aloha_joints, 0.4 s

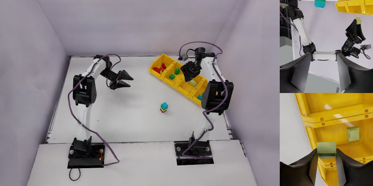R joints -6 113 101 -60 -15 -41, 425 -323 129, 31 23 -92, 62 -79 1, 31. L joints -12 135 117 -89 62 -76, 369 57 172, -33 -83 -45, 94 -32 -9, 52. Camera -171 6 947, 51 -1 -86, -2 -100 0
[-0.218, 2.357, 2.034, -1.561, 1.083, -1.318, 0.55, -0.097, 1.980, 1.756, -1.043, -0.256, -0.717, 0.33]

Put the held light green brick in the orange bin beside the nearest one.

[-0.215, 2.348, 2.013, -1.547, 1.068, -1.324, 0.55, -0.116, 2.064, 1.563, -0.776, -0.196, -0.831, 0.00]
